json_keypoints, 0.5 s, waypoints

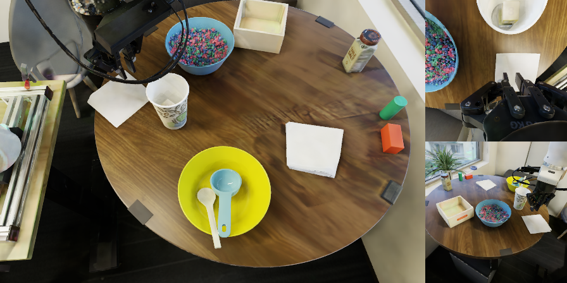R 442 59 92, 1 -3 -100, -71 -71 1, 21. Camera 604 -373 563, 3 45 -89, 100 -7 0
{"arm": {"points": [440.7, 62.6, 211.7, 456.4, 73.9, 91.5, 427.2, 44.7, 92.0]}}

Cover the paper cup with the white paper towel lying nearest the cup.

{"arm": {"points": [443.1, 93.0, 206.2, 457.2, 108.1, 86.2, 428.5, 79.6, 86.1]}}
